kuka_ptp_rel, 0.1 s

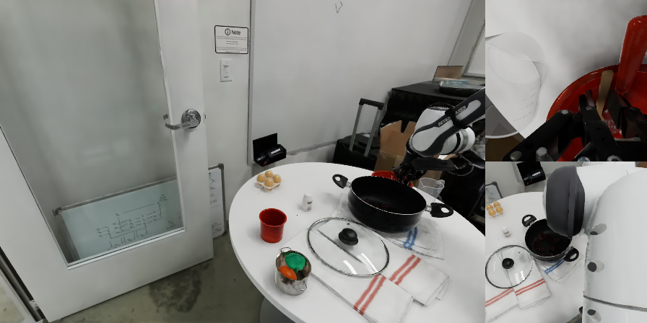R joints -29 68 1 -80 -5 154 13, 625 -333 57, 7 -6 -100, 61 79 -1, 17. Camera 328 713 595, 72 -51 -46, -57 -82 2

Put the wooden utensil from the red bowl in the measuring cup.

PTP_REL {A1 0.01, A2 0.51, A3 0.00, A4 0.46, A5 -0.01, A6 0.05, A7 0.01}
